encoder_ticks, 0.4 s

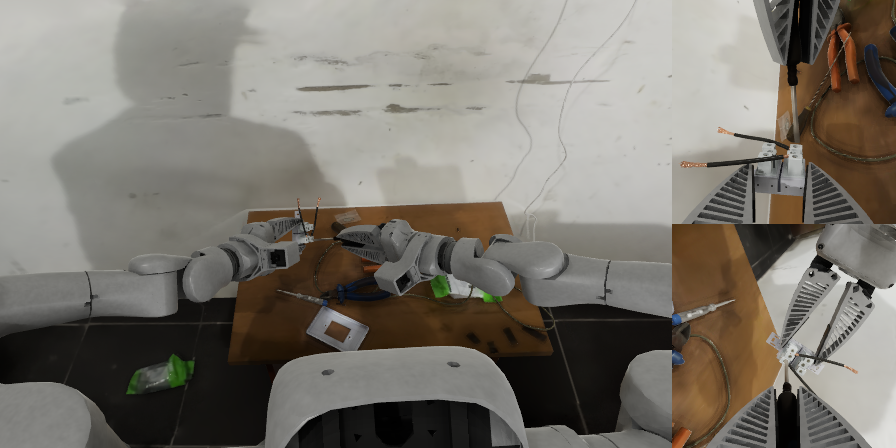R joints 14 -69 -99 -119 -24 -6 2, 564 -8 170, 58 69 -43, 27 34 90, 18. L joints -35 67 121 -123 -15 23 8, 607 97 146, 70 -46 -54, -62 -3 -78, 47. Camera -58 24 917, 67 -1 -75, -5 -100 -3
2205,1260,925,689,1771,1984,2071,18,1648,2815,3426,654,1876,2315,2142,47

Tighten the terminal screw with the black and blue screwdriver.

2204,1271,925,697,1773,1976,2072,0,1648,2815,3426,654,1876,2315,2142,4
